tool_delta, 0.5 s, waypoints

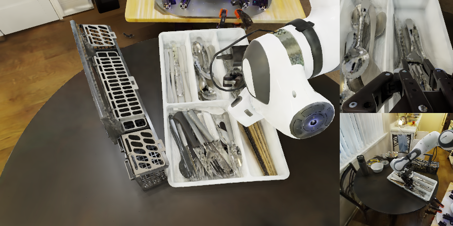R 198 526 403, -5 64 76, 100 -1 7, 27. Camera 569, -1 89 46, 100 1 0

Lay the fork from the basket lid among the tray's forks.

R502500501500500500512
